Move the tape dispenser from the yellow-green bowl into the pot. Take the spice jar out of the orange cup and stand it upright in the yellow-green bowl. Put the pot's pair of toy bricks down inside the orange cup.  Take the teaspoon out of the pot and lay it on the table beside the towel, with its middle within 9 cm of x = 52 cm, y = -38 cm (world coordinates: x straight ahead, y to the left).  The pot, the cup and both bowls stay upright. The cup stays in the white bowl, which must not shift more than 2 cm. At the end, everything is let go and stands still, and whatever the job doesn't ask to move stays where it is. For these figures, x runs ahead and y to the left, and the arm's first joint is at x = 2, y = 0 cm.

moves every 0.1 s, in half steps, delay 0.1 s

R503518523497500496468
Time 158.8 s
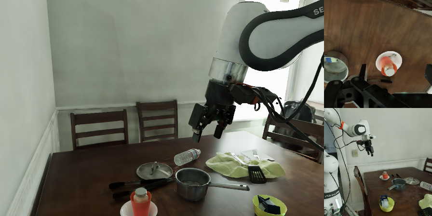C513 R532558390482598510421492439088e641473317

R504538547493498493468
R504536547495498493471
R502544565493498491480
R501544575493498491490
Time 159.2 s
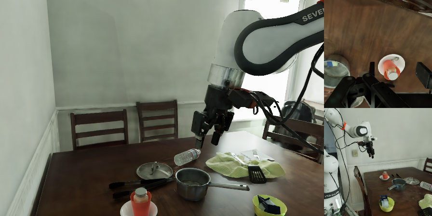C513 R534564394485599507421492439056e637472321

R500548587491496489500
R497536572495496491500
R497540576495496489500
R496542580495496489500
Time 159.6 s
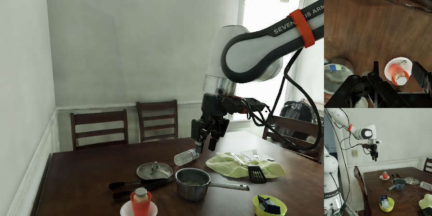C513 R535571403489599502421493439055e629470328

R497548588493496489500
R497536574495496491500
R499542578493496489500
R498544580493496489500
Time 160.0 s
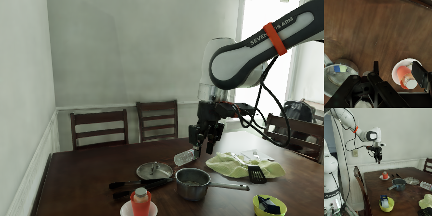C513 R535578412494600498421494439055e621470336

R500550587491494487500
R502538571493496489500
R503542573493496489500
R505544575491496487500
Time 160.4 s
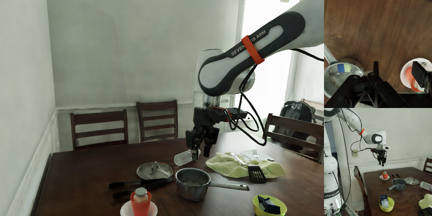C513 R536585421498600495421495439055e612471345

R506548583490494487500
R506536567491494489500
R506540571490494487500
R505542573488496486500
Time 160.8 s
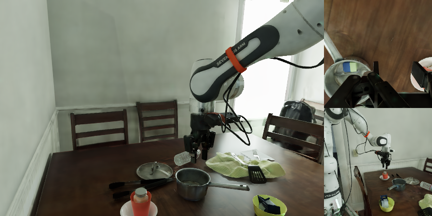C513 R537593430502600491421496438055e605474354

R506548581488496486500
R506536567489496489500
R506540571489496489500
R505544573490496487500
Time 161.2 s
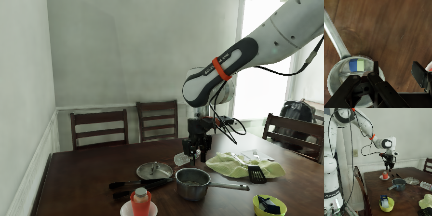C513 R538600439507599487422497438055e598479363

R504548581488496486500
R504536567489496489500
R506542571489494489500
R506540569489494489500
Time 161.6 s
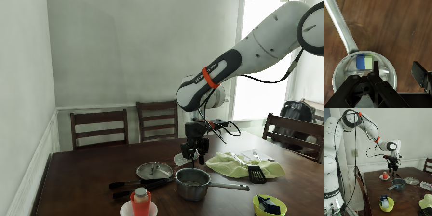C513 R538607447511598483422498438055e592486371

R506538569489496489500
R506536567489496489500
R504524551493496491500
R505518545493496491500
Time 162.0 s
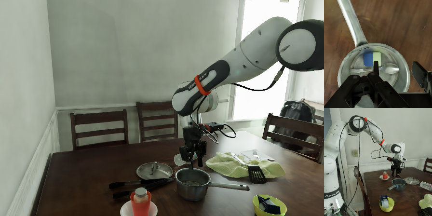C513 R539613455515597479422499437055e587493379

R503514539493496491500
R506510537495496493500
R506508535495496493500
R508508531495496493500
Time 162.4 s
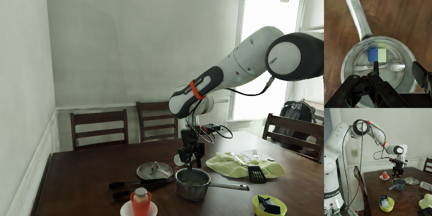C513 R539616459517596477422499437055e585498383

R509506529495496493500
R507506527495496495500
R507506527497496496500
R507504523497496496500
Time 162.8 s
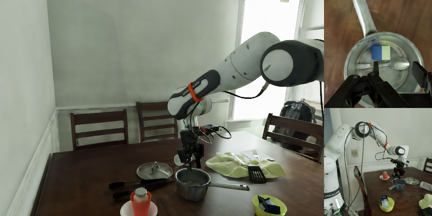C513 R539618461519595476423499437055e584501385

R508500519497498496500
R507496513
R507492511
R507492509
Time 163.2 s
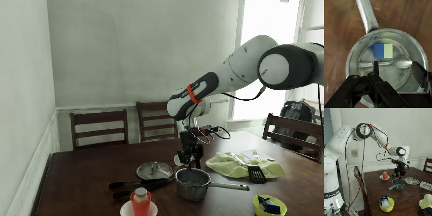C513 R539619462519595476423499437055e583503386

R507492509
R507494509
R505498507
R502500504
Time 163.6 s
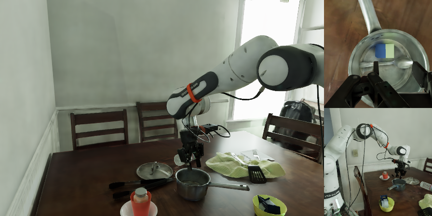C513 R540617464521595475423500436055e583504387

hold
hold
hold
hold
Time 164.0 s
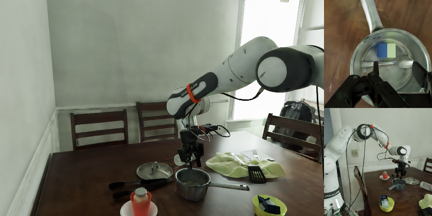C513 R540618464521594475423500436055e583505388

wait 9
R504526498502498496500
R508554499505498495500
R511580493505498495500
R511594491506500497500
R509590491506502499500
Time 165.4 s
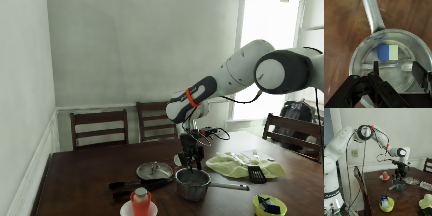C513 R541625463524594475425502434055e582507388

R509576491
R505548495506502501500
R502536496506502501500
R502530496506502501500
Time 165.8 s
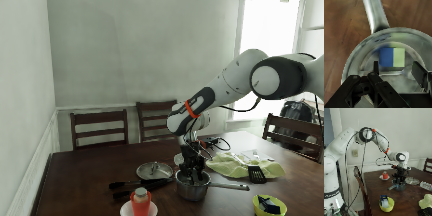C513 R543634462524594475425502434055e580510390

R503530494506504501500
R505532495506504501500
R505532495504504500500
R503532494
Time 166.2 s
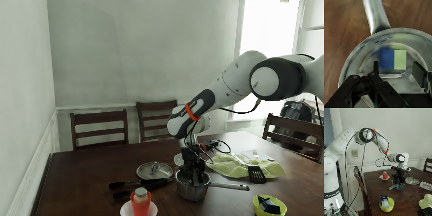C513 R543637461524594475425502434055e580511390

R502532496506504501500
R500530496506504501500
R500524498506504501500
R500516498506504501500
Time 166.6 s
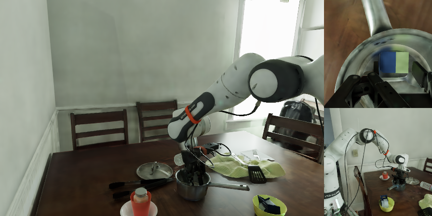C513 R544639460525594475425502434055e580511390

R500512500506504501500
R500510500506504501500
R500510500506504501500
R500508498
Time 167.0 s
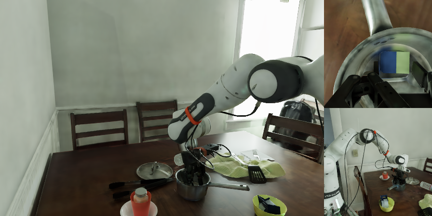C513 R543640461524594476425503434055e580512390

R500504496
hold
R502496500
R504494500
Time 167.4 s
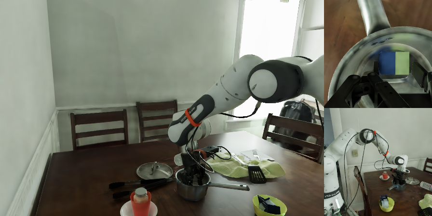C513 R543642460524594477424504435055e579511390

R504494500
R504494500
R502494500
R502496498
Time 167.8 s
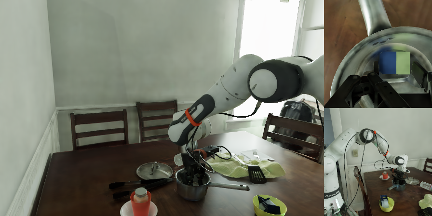C513 R543641461524595478424504436055e580511390

hold
hold
hold
hold
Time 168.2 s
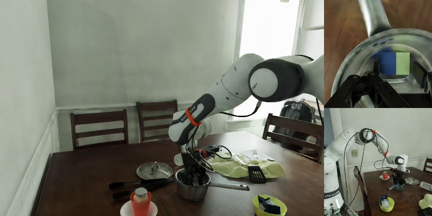C513 R544641460524594478424504435055e580511390

hold
hold
R500500502500500500460
R500500502500500500460
R500500502500500500460
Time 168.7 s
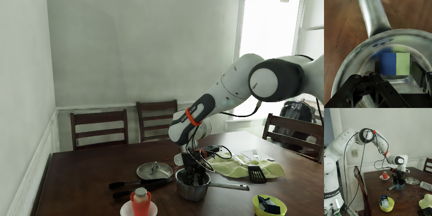C513 R544641460524594478424504435040e580511390

R498500500500500500460
R498500500498500500461
R498500500498500500461
R495468505500500500461
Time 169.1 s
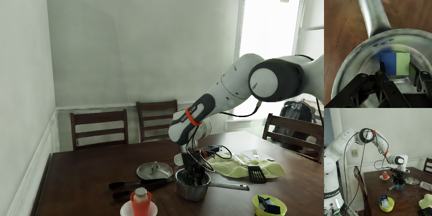C513 R544641460524595478424504435038e580510389

R491438511
R484396518
R479362522
R475356511498494500490
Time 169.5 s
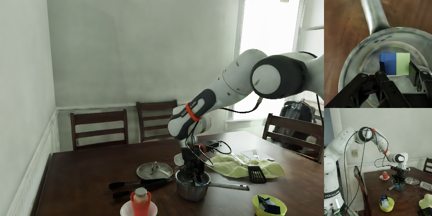C513 R542631462523595478424504435038e581507388

R472364497498490500490
R472408466496476500490
R473448442494462497490
R474484418492452497490
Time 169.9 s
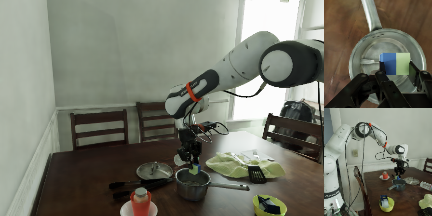C513 R537612460525595482432504427038e582500382

R475504402492448497490
R478510397494446499490
R480506401496446503490
R481502403496446503490
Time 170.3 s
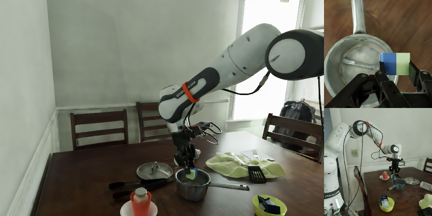C513 R532614446532594486453503412038e582495376

R481500403495446505490
R482504411497444506490
R484512417497444506490
R486534428498454504490
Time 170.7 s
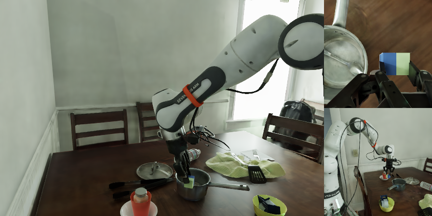C513 R528615434533594493476501403038e582491370

R489554436498464504490
R493552457498476504490
R497566477498484504490
R495572493500492504490
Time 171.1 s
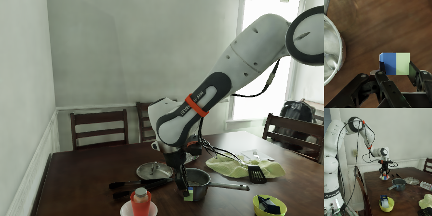C513 R528622425534594497490500401038e581490368

R494578503500494504490
R491578505
R491560507
R489550509
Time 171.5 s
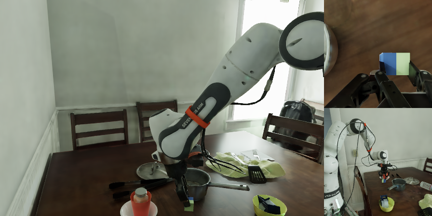C513 R528632424533594497492500400038e579492369

R489542511
R489538511
R488536513
R488534513
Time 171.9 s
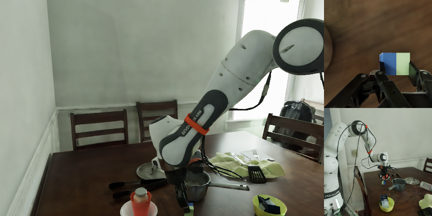C513 R528636423533594497493499400038e578495371

R488532513
R488532515
R488532515
R488528515
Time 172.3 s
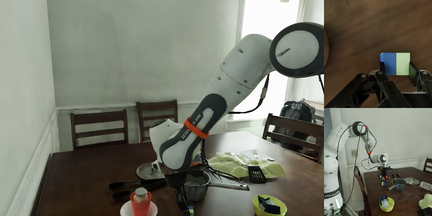C513 R528639423533594497493499400038e577496372

R486522514
R486516516
R486514516
R486512516
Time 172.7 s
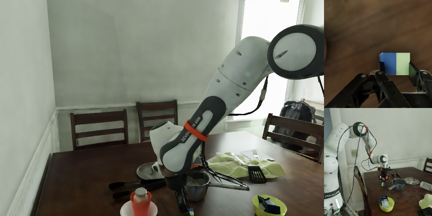C513 R529641423533594497494499400038e576497372

R486512516
R486512514
R491510511
R495506507
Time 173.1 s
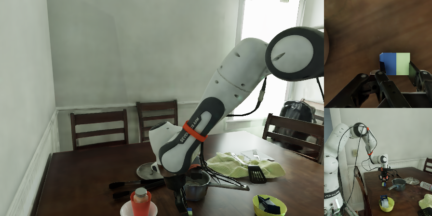C513 R527642425532595497493500400038e575498373

R498502504
hold
hold
R502498496
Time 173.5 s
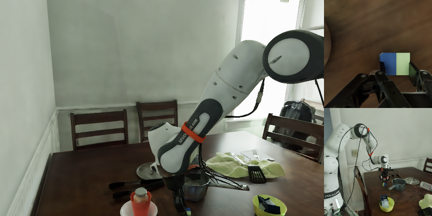C513 R527642426532595498492500400038e575499374

R502498496
R503498494
R503498494
R503498494
R503498494
R502498496
R502498496
R504498497
R504498497
R502498496
R502498498
R502498498
R502498498
R502498498500500500519
R502498498500500500519
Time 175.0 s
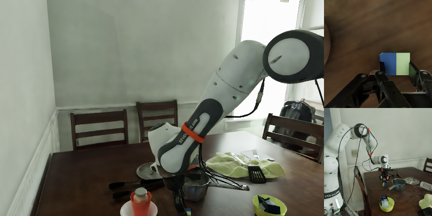C513 R527643425532595497492500400038e575499374

R502496498500500500519
R500496498500500500513
R500466500
R498436502
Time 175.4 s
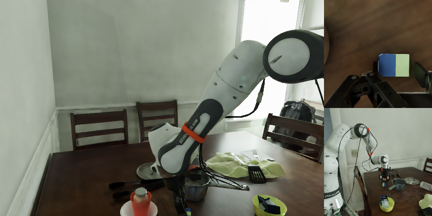C513 R527642425532595497493500400058e576498373

R501396506
R507366509
R513378524496488503500
R518402534493476507500
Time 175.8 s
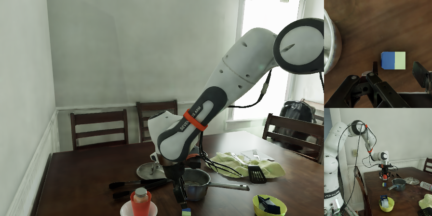C513 R526627428532595499493502400058e580492370

R525442545490464513500
R528472552488458515500
R525492561490454517500
R520500569490450519500
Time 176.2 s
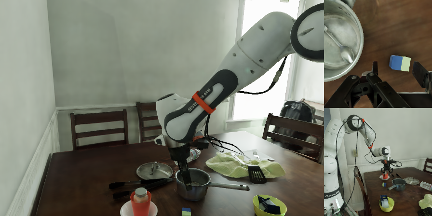C513 R531618436526596501511498401058e587487369

R516502572491450521500
R513502574491450521500
R511500574491450523500
R510500572489450523500
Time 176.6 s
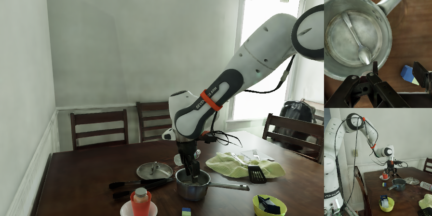C513 R535618448518598504535497406058e591487373

R500502550492464517500
R498504548492468517500
R491506545492468517500
R486506547492470517500
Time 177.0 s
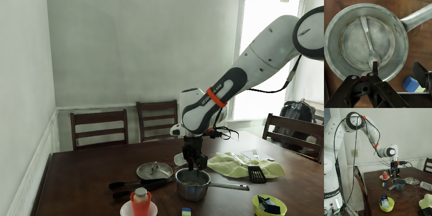C513 R539617455510599503553497415058e595487376

R485508543494478513500
R483510542494480513500
R479512538494482513500
R479514538495482511500
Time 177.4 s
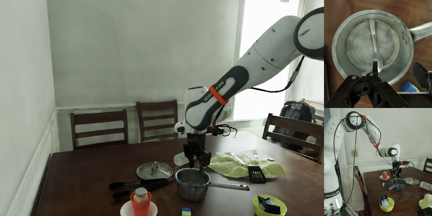C513 R541616459507600502560497420058e597487377

R479514538497484512500
R479514538497486512500
R480514536495486511500
R480514536495486511500
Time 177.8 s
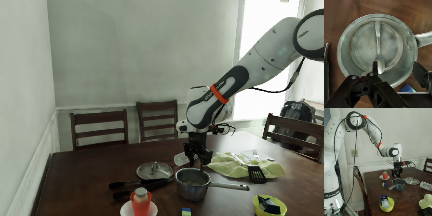C513 R542616462505600502565498424058e598488379

R478514532495490511500
R477514525497494510500
R476514519497496508500
R476514517497496508500
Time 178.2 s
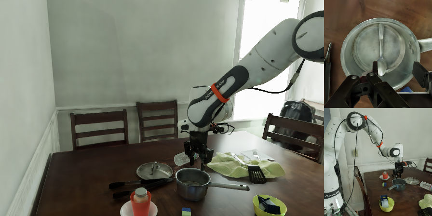C513 R542616464503600501567499426058e598488380

R474514517497496508500
R476514517497498508500
R480514516497498506500
R486512512
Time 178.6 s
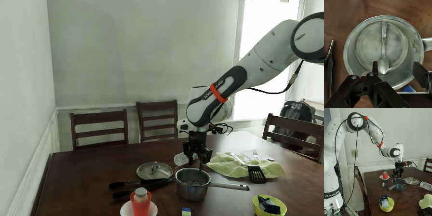C513 R540617465501600500568499427058e598489381

R493506507
R498502504
hold
R502494498
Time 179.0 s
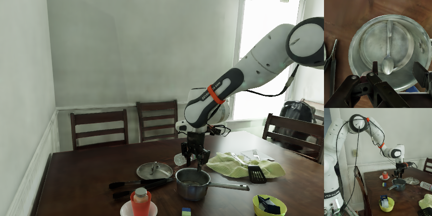C513 R539618466500600500569500427058e597491383

R504494497
R504496497
R504496497
R505496495
R505496495
R505496495
R505496495
R505496495
R505496495
R505498495
R505498495
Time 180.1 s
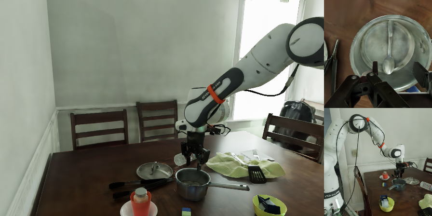C513 R539618466500600500569500427058e597491383

R505500495
R504500497
hold
hold
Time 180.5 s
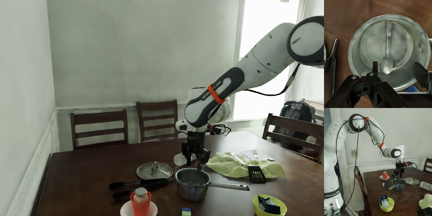C513 R539618466500600500569500427058e597491382

hold
hold
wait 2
R498530504500498500466
R497560506500496500466
